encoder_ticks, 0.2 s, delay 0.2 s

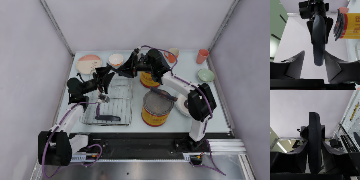R joints 34 107 83 20 -52 86, 319 104 329, 6 100 -4, 2 -4 -100, 37. L joints -3 64 34 45 67 79, 305 149 341, 33 -94 11, 10 -8 -99, 57. Camera -176 11 953, 52 2 -86, 0 -100 -2
2439,3263,2994,2276,1460,3030,37,2012,2777,2438,2559,2807,2951,57

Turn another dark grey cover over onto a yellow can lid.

2386,3098,2929,2018,1455,2718,24,2048,2633,2486,1993,2782,3141,57
